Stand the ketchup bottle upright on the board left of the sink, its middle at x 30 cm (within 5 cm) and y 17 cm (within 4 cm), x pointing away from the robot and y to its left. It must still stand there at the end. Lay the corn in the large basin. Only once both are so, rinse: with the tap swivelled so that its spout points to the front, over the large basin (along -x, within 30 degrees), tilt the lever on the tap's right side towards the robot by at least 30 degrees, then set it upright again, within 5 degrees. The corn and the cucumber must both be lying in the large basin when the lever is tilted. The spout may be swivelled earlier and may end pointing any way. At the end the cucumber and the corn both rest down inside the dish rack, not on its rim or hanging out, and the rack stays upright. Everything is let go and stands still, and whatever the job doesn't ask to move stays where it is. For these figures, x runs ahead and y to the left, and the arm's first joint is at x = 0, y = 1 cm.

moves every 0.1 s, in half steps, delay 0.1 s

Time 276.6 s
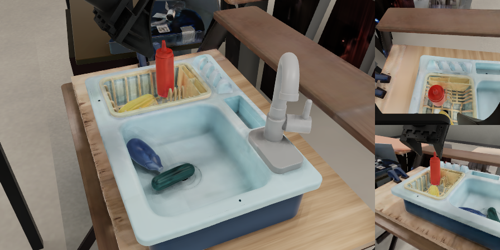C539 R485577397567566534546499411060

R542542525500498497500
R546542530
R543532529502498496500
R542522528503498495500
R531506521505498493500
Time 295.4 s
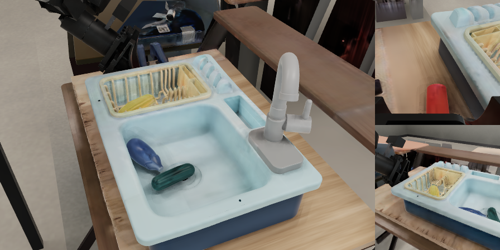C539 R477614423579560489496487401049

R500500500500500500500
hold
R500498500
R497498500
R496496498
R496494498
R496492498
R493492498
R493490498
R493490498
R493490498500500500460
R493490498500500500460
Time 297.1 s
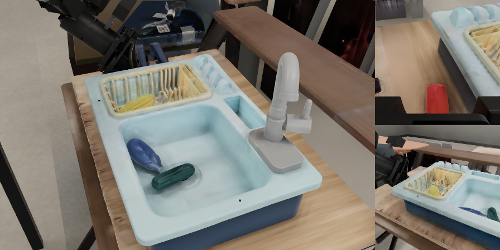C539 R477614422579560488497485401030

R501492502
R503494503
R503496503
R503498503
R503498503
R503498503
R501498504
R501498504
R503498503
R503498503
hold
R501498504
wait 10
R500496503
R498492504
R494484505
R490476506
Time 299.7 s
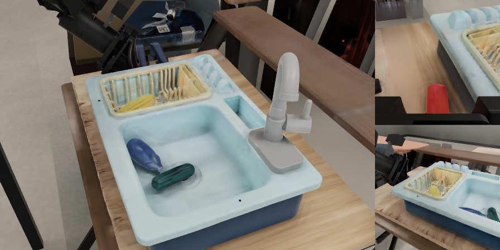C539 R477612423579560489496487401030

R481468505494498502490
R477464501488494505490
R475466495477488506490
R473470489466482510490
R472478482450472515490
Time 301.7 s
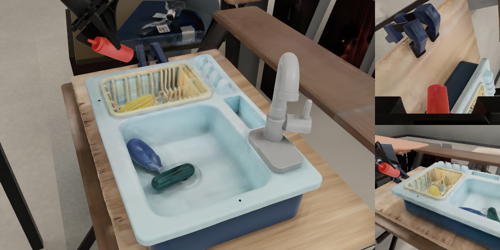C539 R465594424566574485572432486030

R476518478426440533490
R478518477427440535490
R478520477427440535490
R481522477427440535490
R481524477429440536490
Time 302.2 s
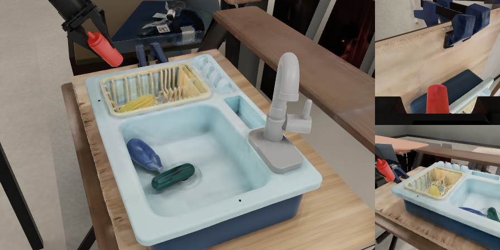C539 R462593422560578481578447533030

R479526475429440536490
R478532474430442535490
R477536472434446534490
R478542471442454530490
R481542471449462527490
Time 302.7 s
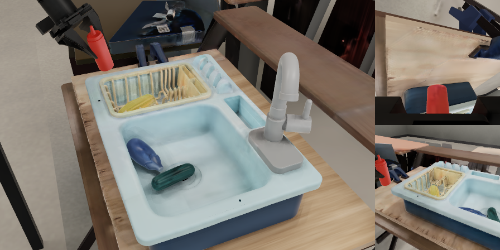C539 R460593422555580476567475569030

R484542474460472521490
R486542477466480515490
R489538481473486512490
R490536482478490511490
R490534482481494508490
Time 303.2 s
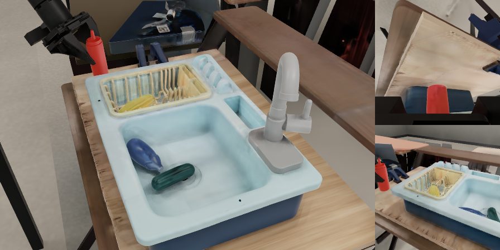C539 R459595420553580472559489580029

R492532484484496508490
R492532484484496508490
R493532485484496508490
R493530485482496507490
R494526487487496506490
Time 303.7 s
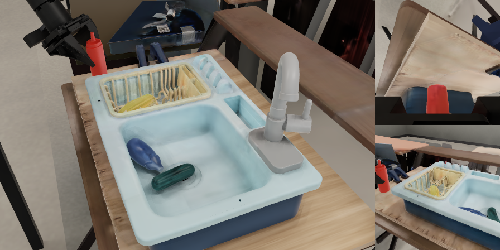C539 R458597420552580470558492581029

R494516490491498505490
R498504494
hold
hold
hold
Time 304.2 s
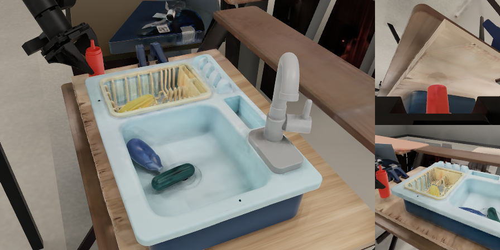C539 R457600418550580467557498582029

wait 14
R500504500
R501508502
R501512502
R501518502
R501522502
R501524502
R502526499
R500528497
R501528494
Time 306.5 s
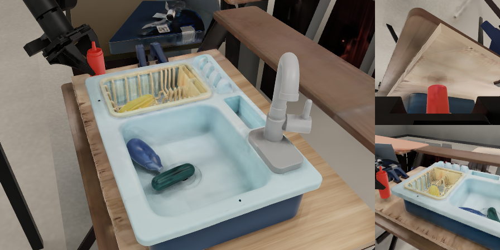C539 R458601419551580468557497582029

R499530493
R499530493
R501530494
R501526494
R501520494
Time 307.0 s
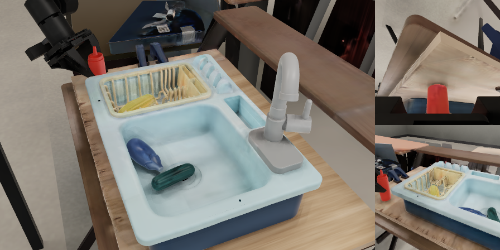C539 R458604419551580468557497582029

R500500500500500500490
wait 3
R502500499500500500534
R500500500500500500534
R500502500500500500532
R500500500500500500511
hold
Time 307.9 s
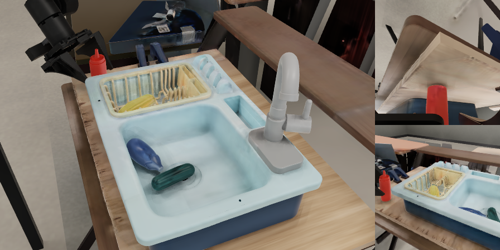C539 R458604419551580468557497582064

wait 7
R497494503
R495488504
R488472507
R482458513
R473442515503504500500
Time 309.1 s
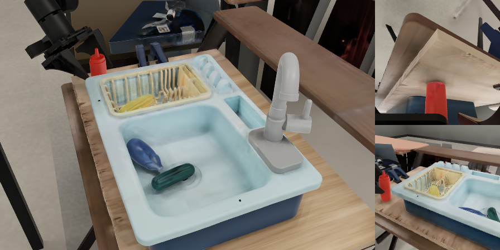C539 R458602420551580468557497582062

R470430514508508501500
R473424505518520500500
R479418497527530501500
R487416485541544502500
R496416477551552502500
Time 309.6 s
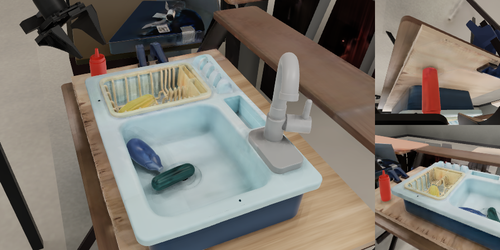C539 R454591425549583472563489577062

R510426463557560502500
R523440452557566502500
R532458445557568502500
R536470444557568502500
R539478447559568503500
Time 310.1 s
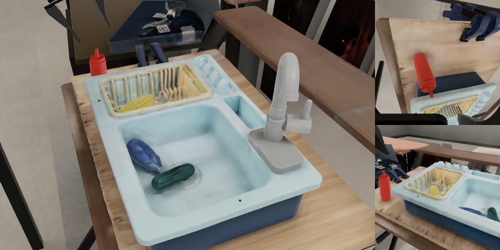C539 R459579418540590483586469541062

R540486448559566503500
R543494449558566504500
R544500450558566504500
R547508450556568505493
R547514450555568504493
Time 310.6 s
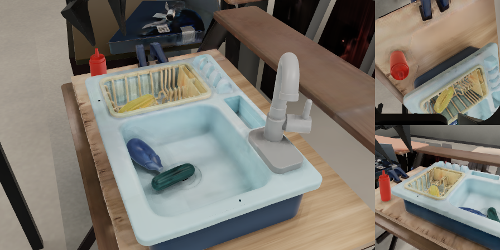C539 R469578404534594496593465489060

R547518453555566504495
R547520456557566502500
R542520463552560500495
R538520471548554499500
R527518488539540496500
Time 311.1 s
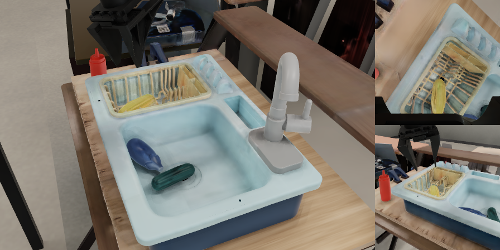C539 R478583391532594508578479442049

R519516497532528494500
R512508505522516492500
R508500506515508493500
R508492504511506491500
R507490502508504494500
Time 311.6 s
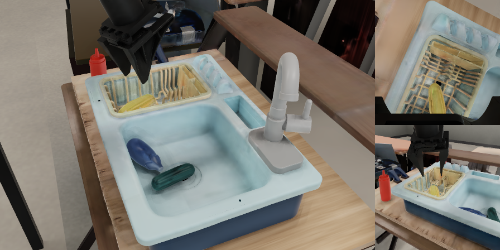C539 R480588389533593515569487429049

R504492499506504495500
R500492497506504495500
R500492497505504496500
R500494497505504496500
R500496500
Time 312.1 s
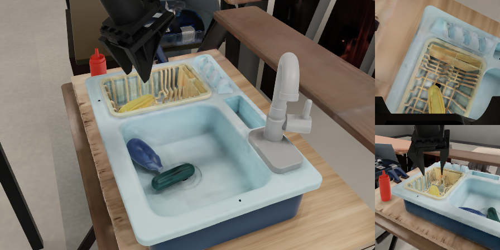C539 R481587389535592517568487428049

hold
hold
hold
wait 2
R500508500
R502516499
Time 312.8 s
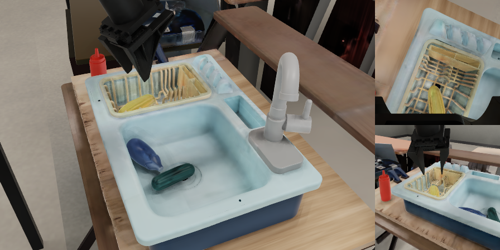C539 R481587390536591518567488427049

R503536500
R506552501
R508566501
R513572503
R518566506
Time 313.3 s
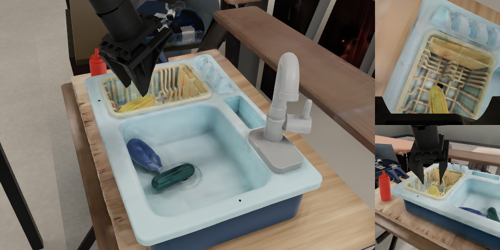C539 R480595389535592517567488427049

R521562506
R519548507
R515538506
R512524505
R510518502
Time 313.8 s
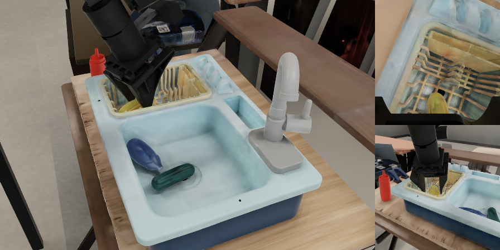C539 R481603389537591518567488427049

R506518501
R502518499495498504500
R502520499495498504500
R499520498495498507500
R499516498495498504500
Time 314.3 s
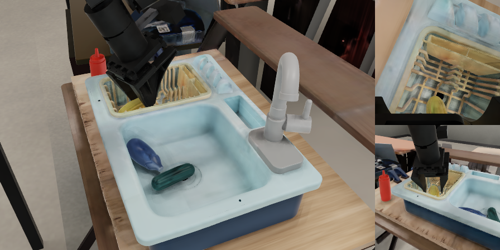C539 R482604390538591518567487426049

R500508500
hold
hold
hold
R500498500500498500460
R502498499500500500460
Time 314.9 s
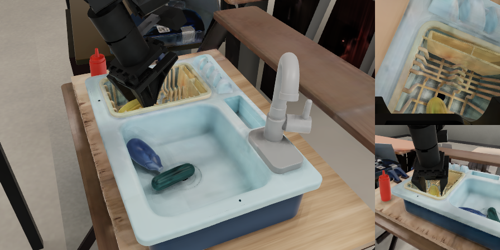C539 R482605389536592518567488427043

R500498500500500500464
R501498502500500500473
R500498500500500500474
R500498500500500500474
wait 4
R500490500
R500482500
R498458501
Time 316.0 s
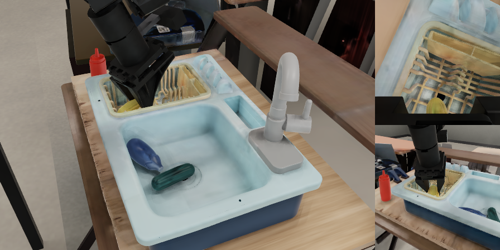C539 R482605389536592518567488427027

R497440503
R496416501
R492402496
R502408480501504502490
R512418467503506503490
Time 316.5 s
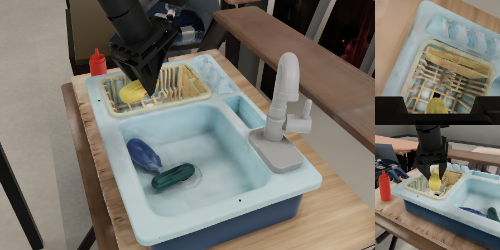C539 R484594390537591518567487427027

R534448443505510509490
R555474425507512512490
R573504416508512516490
R577522417508510519490
R567530431510508518490
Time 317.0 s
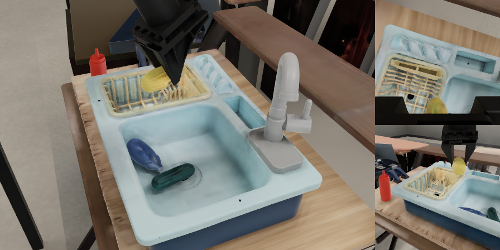C539 R498583378538591517559490420027

R560532444512506514490
R537544466511502509490
R524556482509500508490
R510568497507498505490
R507580505505496503490
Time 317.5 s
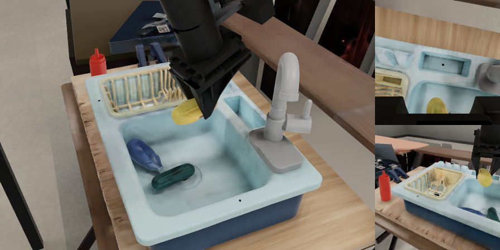C539 R509591367533592519555497416027

R501582504
R503574503
R505556503
R507540502503500495490
R508528504503500495490
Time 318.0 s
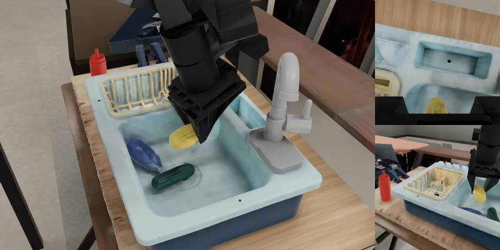C539 R507603367530593520556500417027

R505522503503500495490
R504514502
R501512502
R501506502
R501506502
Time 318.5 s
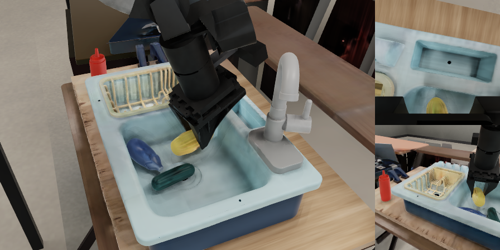C539 R508606367531593520556499417027

R500506503
R498506501
R498504501
hold
R503496500
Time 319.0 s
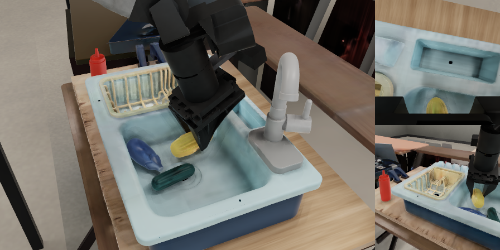C539 R507607368531593521556499417027

R502496499
R500496497
R499496498
R499496498
R500496500
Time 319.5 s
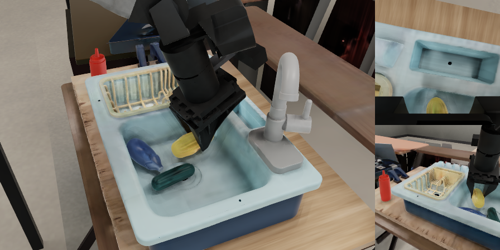C539 R508607367532592521556500417027

R498496501
R498496501
R500496500
hold
R500496500
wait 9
R500500500500500500516
R498500501500500500516
R498500501500500500516
hold
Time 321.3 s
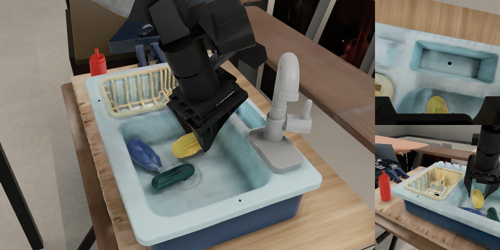C539 R508607367532592521556499417043

hold
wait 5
R499494498
R499484498
R499460498
R499436498
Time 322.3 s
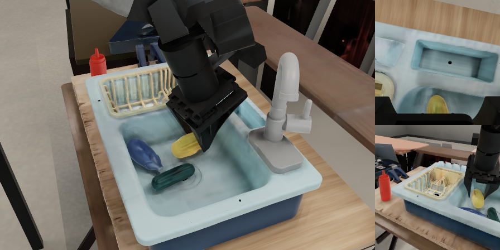C539 R507606367532593521556500417042

R505408491503500495500
R506390479505502491500
R503388453511502485490
R500396432516502482490
R500408409521502475485
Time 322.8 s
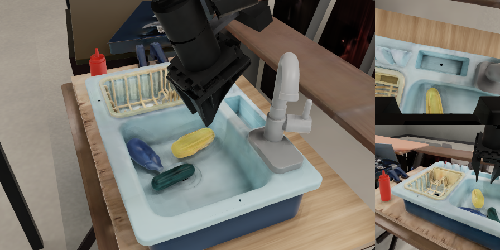C539 R509590364538590523554499416031

R505412400526502468494
R510414400529500463483
R514418405529496460500
R535430416529494457483
R552436428530492454500
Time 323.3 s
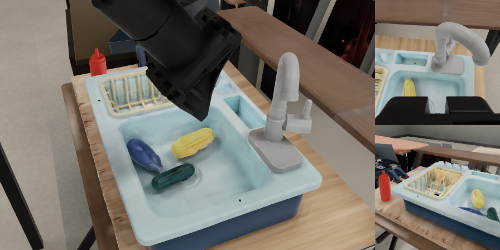C539 R508573341557576532547502412002

R586444444530492452500
R615452451530494449500
R636472470528492453500
R641492484529490460500
R630496506526486468500
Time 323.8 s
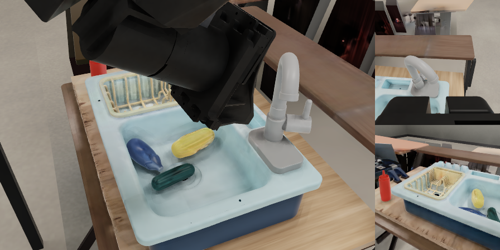C539 R523564329574551543548504412000

R619488523524480472500
R599480540518478477500
R583478556513474484500
R561488558511476491500
R545502551509482498500
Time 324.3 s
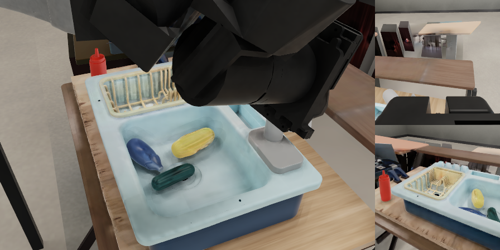C539 R542560332576535555557504418000

R523522533509490505500
R515534518509494511500
R511538509509496511500
R511538507506498510500
R509536508506498510500
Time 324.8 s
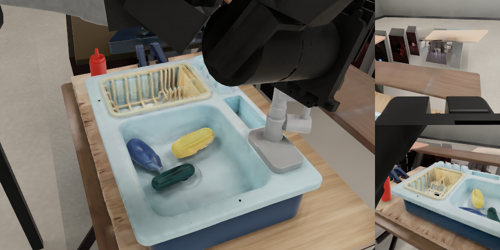C539 R546557337574531559561503421000

R508534506505498509500
R509534508505498509500
R506532508504498507500
R505522506504498505500
R501506504
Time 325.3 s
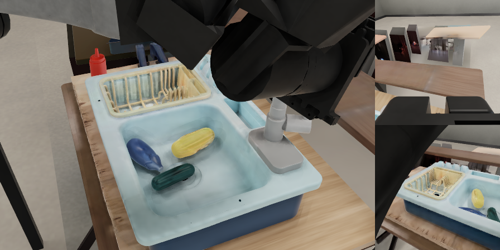C539 R547562338573533560562507422000

R501494502
R500494500
R502494499
R502494499
R502494499
R500494497
R500494497
R500494497
R502494499
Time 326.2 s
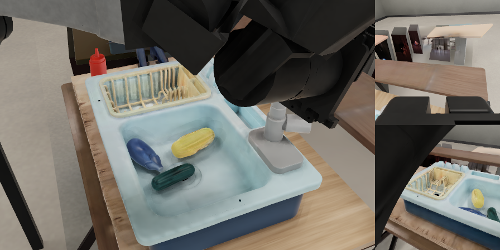C539 R547563338572533561562509422000

R500496497
hold
hold
R492498499
R484498500
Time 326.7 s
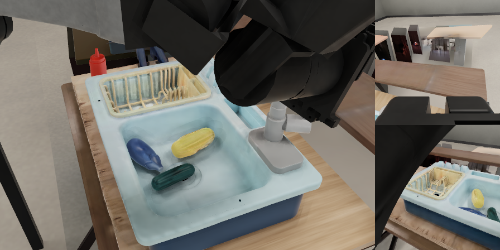C539 R547562338572532561562508422000

R464498504
R450484505499504498500
R439466512496508493500
R439456512497512490500
R443456516495516488500
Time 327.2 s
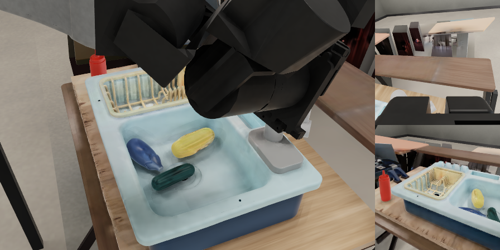C539 R539567340572535561561512421000

R449460517494520490500
R458468525495522491500
R464472535496522493500
R475472542496518493500
R482472544498516494500
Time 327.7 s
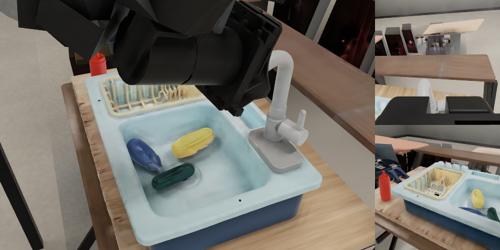C539 R527564345578535552552510415000

R491472536499510493500
R496476529499506493500
R500482516501500489500
R499486508501494486500
R502492490504488483500
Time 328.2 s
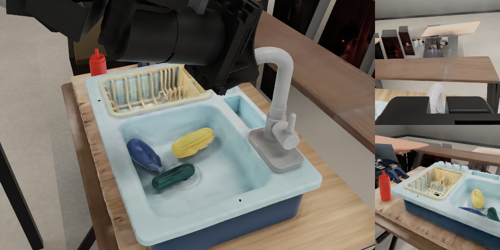C539 R526563350581532549549508413000

R504498473506484482500
R514516460506482479514
R524544451506482482510
R532578460505480488524
R534592472505480488509
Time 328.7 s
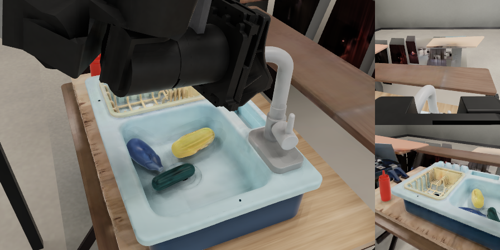C539 R528563345580521557557505418016

R529578481503482487511
R523558484500486487500
R517530486498492488500
R513514487498496491500
R509508489498498494500
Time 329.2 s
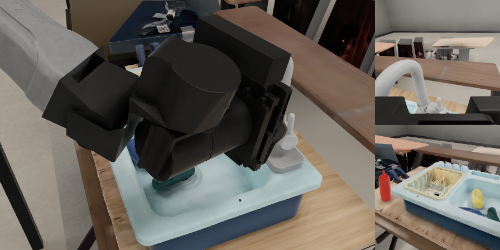C539 R533576342575516564564505424026

R507510489
R505514488
R505514488
R505514488
R505512488
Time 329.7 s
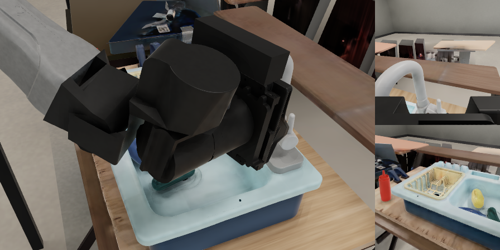C539 R533576342575514565565504424026

R504504492
R505496496
R503492500
R503494500
hold
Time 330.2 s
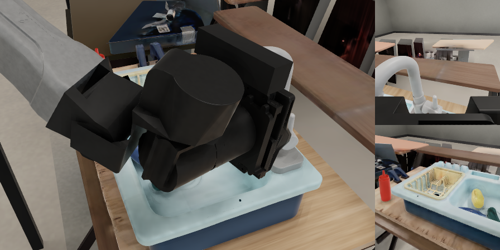C539 R534577341575515565565503424026

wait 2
R501500504
R504500507500498500500
R513500515500496497500
R519500523
R524502529500492497500
R528504539500490497500
R529502541500490497500
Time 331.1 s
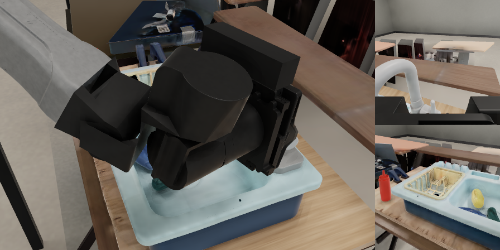C539 R536577342574514566566501425026

R525502539500490497500
R520502530500494500500
R515502524500494500500
R507502518
R503506513
